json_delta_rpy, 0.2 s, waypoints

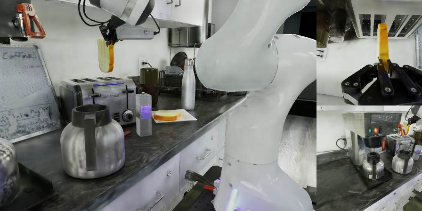R 584 -185 333, 76 -28 -59, 34 94 -2, 12. Camera -99 511 313, 54 -81 -23, -83 -55 0

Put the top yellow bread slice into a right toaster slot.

{"arm": {"position": {"x": 4.9, "y": -4.0, "z": -4.8}, "rotation": {"roll": 1.6, "pitch": 0.9, "yaw": 0.0}, "grip": 0.00}}
